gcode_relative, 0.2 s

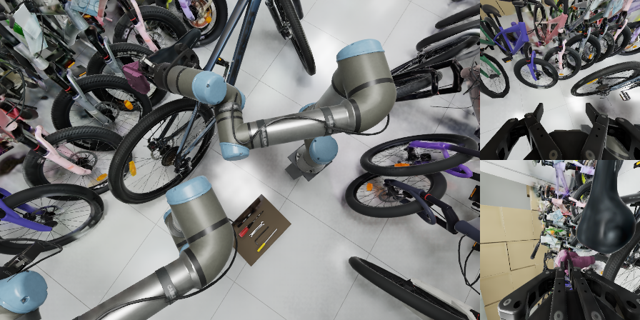R 550 56 893, 83 29 -47, -45 -16 -88, 11. L 310 628 870, 47 0 -88, -1 -100 0, 88. Camera 31 91 1579, 15 -12 -98, -63 -78 0

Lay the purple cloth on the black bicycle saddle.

T1 G91 G1 X2.6 Y-9.8 Z-4.7 A0.0 B0.2 C-0.2 S0.0
